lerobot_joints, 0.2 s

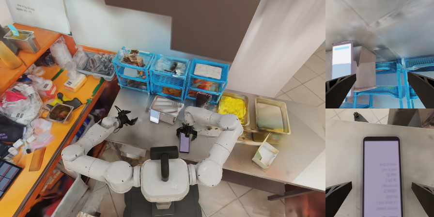R joints 12 -51 -45 -91 8 -39 59, 346 -187 49, -33 6 -94, 17 98 0, 89. L joints 14 -21 14 -92 107 -3 17, 532 215 119, 61 -59 -53, 69 72 1, 89. Camera -191 24 1314, 54 -3 -84, -4 -100 1
{"right_j1.pos": 12.2, "right_j2.pos": -51.0, "right_j3.pos": -44.6, "right_j4.pos": -91.4, "right_j5.pos": 7.9, "right_j6.pos": -39.5, "right_j7.pos": 59.3, "right_grip.pos": 99, "left_j1.pos": 13.6, "left_j2.pos": -21.2, "left_j3.pos": 14.4, "left_j4.pos": -91.8, "left_j5.pos": 106.7, "left_j6.pos": -2.8, "left_j7.pos": 16.8, "left_grip.pos": 99}

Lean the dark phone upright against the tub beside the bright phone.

{"right_j1.pos": 11.9, "right_j2.pos": -51.9, "right_j3.pos": -44.5, "right_j4.pos": -90.7, "right_j5.pos": 8.2, "right_j6.pos": -39.8, "right_j7.pos": 59.6, "right_grip.pos": 99, "left_j1.pos": 13.6, "left_j2.pos": -21.2, "left_j3.pos": 14.4, "left_j4.pos": -91.8, "left_j5.pos": 106.7, "left_j6.pos": -2.8, "left_j7.pos": 16.8, "left_grip.pos": 100}
